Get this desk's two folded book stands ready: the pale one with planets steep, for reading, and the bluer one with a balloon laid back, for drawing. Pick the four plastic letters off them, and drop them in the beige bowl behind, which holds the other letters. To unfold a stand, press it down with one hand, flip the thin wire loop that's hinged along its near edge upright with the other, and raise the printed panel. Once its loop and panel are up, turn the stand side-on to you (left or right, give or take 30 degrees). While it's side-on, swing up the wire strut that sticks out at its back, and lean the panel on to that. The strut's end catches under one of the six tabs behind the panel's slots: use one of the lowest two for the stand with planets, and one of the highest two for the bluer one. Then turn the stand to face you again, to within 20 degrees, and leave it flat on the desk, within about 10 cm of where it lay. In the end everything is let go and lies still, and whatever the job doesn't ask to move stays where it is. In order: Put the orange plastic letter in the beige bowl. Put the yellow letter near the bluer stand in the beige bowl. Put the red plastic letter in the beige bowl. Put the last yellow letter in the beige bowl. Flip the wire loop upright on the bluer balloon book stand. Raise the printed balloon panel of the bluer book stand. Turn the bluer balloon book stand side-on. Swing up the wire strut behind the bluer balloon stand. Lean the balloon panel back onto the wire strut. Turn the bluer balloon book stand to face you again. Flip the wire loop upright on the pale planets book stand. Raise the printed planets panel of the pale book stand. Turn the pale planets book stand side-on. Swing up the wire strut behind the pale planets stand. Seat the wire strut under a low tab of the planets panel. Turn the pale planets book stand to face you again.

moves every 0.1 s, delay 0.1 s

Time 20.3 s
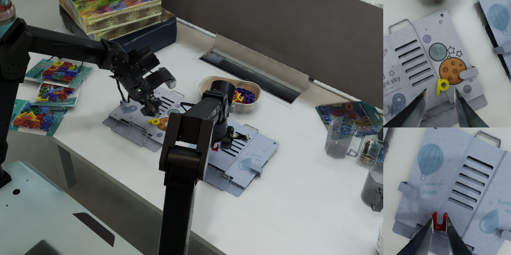C544 R519750492507593536598500481020 L478750522537591519547499412040

R502481503503500499490
R502484502504500499490
R502486503504500499490
R502488503504501499490
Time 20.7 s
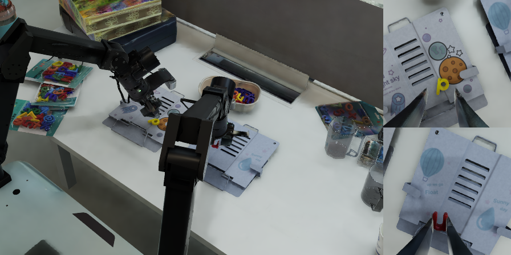C544 R519748492507593537598500481019 L478750522537591519547500412040

R502489503503501499490
R502489504503501499490
R502488504503500499490
R502490503
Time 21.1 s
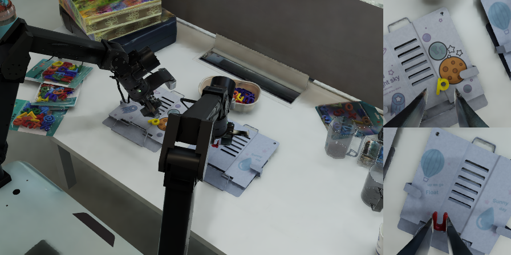C544 R519746492507592538598500481019 L478750522537591519547500412040

R502494501
R501498500
hold
hold
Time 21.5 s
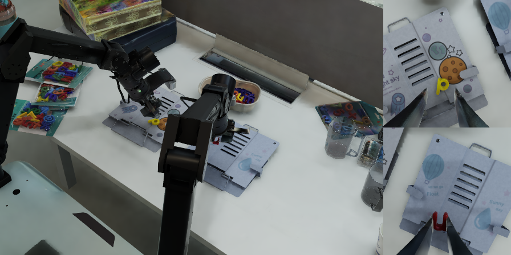C544 R519745493508592539598500481019 L478750522537591519547500412040

hold
R505494513505501499490 L500511499500501500494
R510489525510502498490 L500522498500501500494
R514490536512503497490 L500522499
R515496538510503498490 L501514500
R516498538508503498490 L503508501
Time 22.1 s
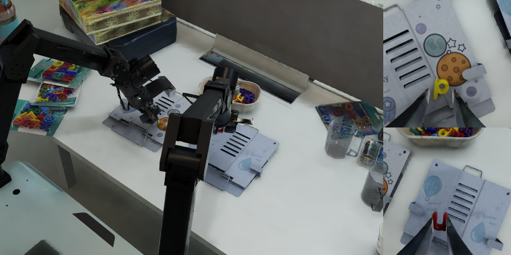C544 R523741504511586550598500479019 L477757521536591519547500412035

R511499525505502498490 L502506501
R511500525505502498490 L501505500
R512501531507502498490 L500503500
R515502538508502498490 L500503500
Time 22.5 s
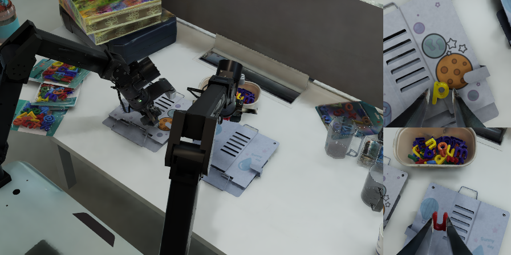C544 R527740514514581557597499477019 L478758522536591519547500412035

R511503526506501499490
R511503526506502499490
R513503531507502499490
R515504538508502498490
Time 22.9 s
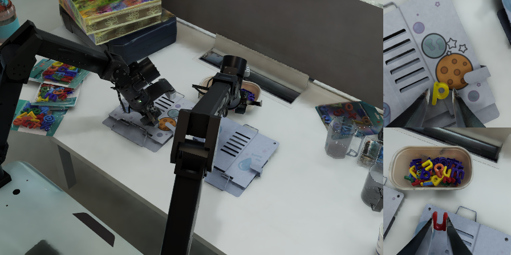C544 R531740525516576563597499475019 L478759522537591519547500412035

R511505525505502499490
R510507525506502499490 L500501500500500500472
R512508531508502498490 L500501500500500500472
R515510537509502498490 L499501499499500500485
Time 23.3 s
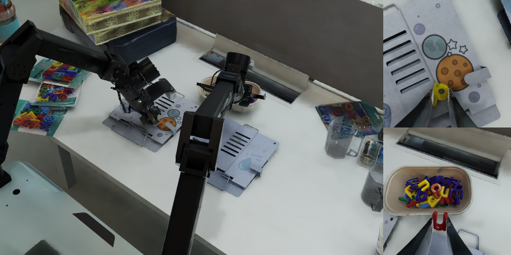C544 R535742536519570569597500474019 L478759522537591519547500412021

R511509524505502499490 L499501500500500500487
R509510519507503498490 L499501499500500500487
R509513521511503497490 L500501499500500500487
R507511518509502498490
